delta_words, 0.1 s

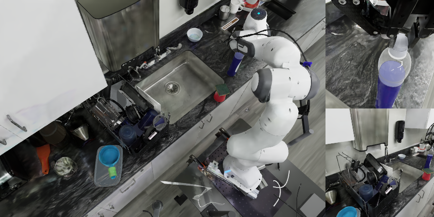R 491 1063 976, 15 94 31, 95 -5 -31, 24. Camera 1491, 0 89 46, 100 0 0

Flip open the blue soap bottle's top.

R left 4 up 2 near 9 tipaway 8 cw 1 tipright 5 close 24
